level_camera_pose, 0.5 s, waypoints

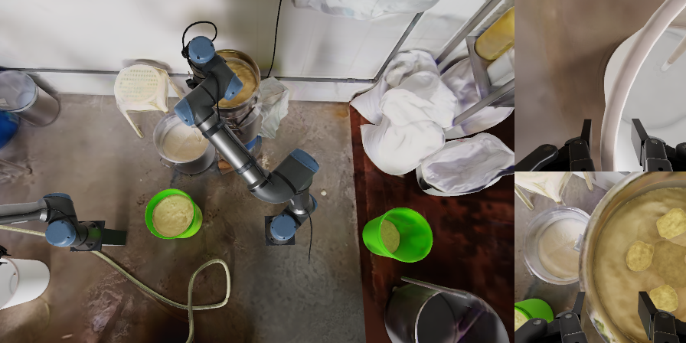R -208 934 645, -16 95 27, 88 2 47, 49. L -1426 1599 -49, -1 100 -9, -15 -9 -98, 38. Camera 1772, 1 96 28, 100 -1 0
R448733411484595527588502547049 L144900238499600491485491402038

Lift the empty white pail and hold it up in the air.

R448733411484595527588502547048 L143900238499600491485491402000
